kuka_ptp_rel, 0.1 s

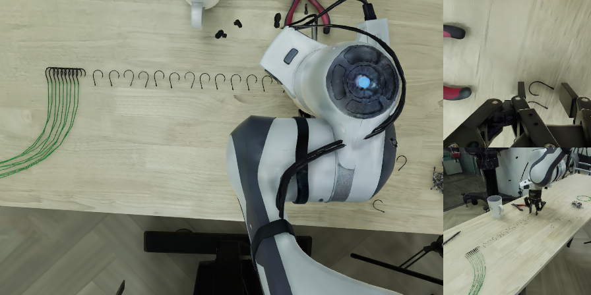R joints -25 54 14 -94 -21 146 -99, 648 -134 17, 0 0 -100, -99 -16 0, 44. Camera 645 -10 751, -15 2 -99, 1 -100 -2

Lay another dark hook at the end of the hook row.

PTP_REL {A1 -0.07, A2 -2.06, A3 -0.36, A4 -3.19, A5 0.40, A6 1.42, A7 2.85}
GRIP(54.1)
